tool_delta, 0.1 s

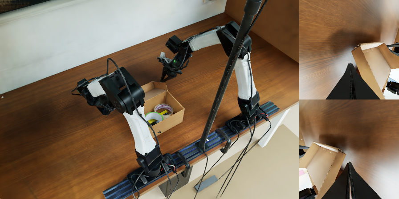R 69 990 948, -57 79 -24, 66 61 44, 0. L -152 988 788, 40 79 47, 63 -61 48, 0. Camera 1045, 0 77 64, 100 0 0

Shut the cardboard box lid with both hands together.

R503498499500501499500 L500501500499500500500
